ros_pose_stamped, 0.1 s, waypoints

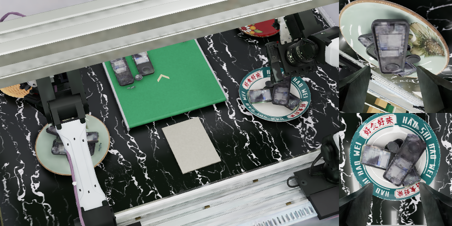R 267 -278 127, 56 0 -83, 1 -100 1, 64. L 356 310 71, -34 18 -92, 61 -71 -36, 68. Camera -522 323 1198, 57 -20 -80, -33 -94 0
right_pose: {position: {x: 0.2669, y: -0.2781, z: 0.1272}, orientation: {x: 0.957, y: 0.006, z: 0.291, w: 0.001}}
right_gripper: {position: 0.0635}
left_pose: {position: {x: 0.3560, y: 0.3096, z: 0.0713}, orientation: {x: -0.916, y: -0.351, z: 0.129, w: 0.145}}
left_gripper: {position: 0.0681}

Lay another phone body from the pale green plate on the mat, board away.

right_pose: {position: {x: 0.2669, y: -0.2781, z: 0.1275}, orientation: {x: 0.956, y: 0.003, z: 0.292, w: 0.002}}
left_pose: {position: {x: 0.3554, y: 0.3097, z: 0.0696}, orientation: {x: -0.917, y: -0.348, z: 0.129, w: 0.145}}
left_gripper: {position: 0.0684}
